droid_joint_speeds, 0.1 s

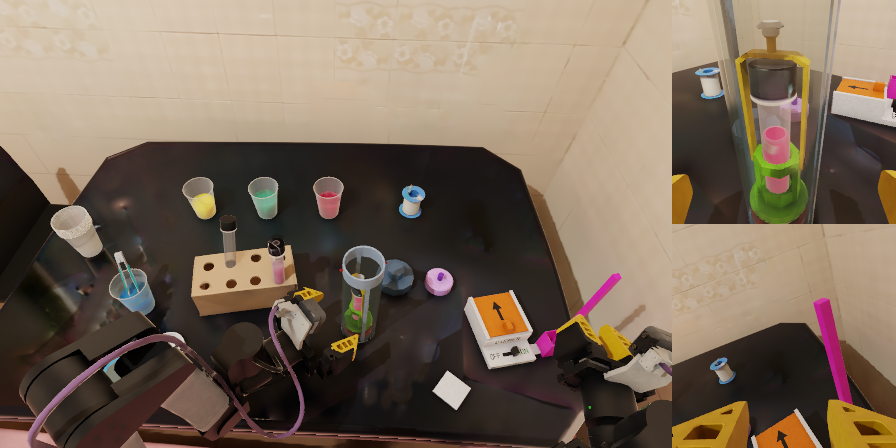R joints -55 28 19 5 -46 14, 228 -367 244, 99 -15 -5, -16 -94 -30, 36. L joints -36 99 15 79 14 1, 285 -6 118, 64 -76 -8, -76 -65 1, 93. Camera -61 -31 788, 64 4 -77, 7 -100 0

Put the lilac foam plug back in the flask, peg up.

[0.58, 0.09, 0.13, -0.23, 0.36, 0.01, 0.61, 0.02, -0.05, 0.00, -0.06, 0.02, 0.04, 0.00]
